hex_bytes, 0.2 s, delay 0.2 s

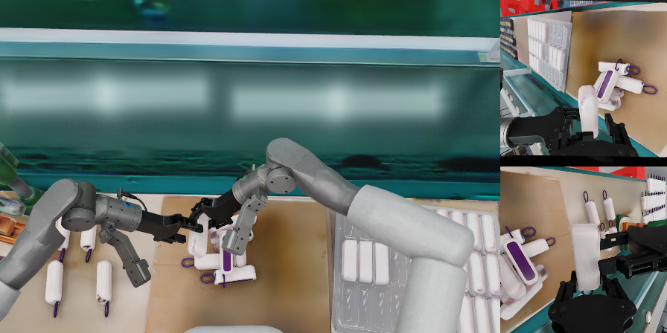R -103 982 354, -68 71 -17, -73 -66 17, 36. L -124 960 319, 72 70 1, -68 71 -16, 54. Camera 1197, 1 89 45, 100 -1 0

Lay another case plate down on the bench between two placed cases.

7FC8037FA800800800FFF804802812804815809D61
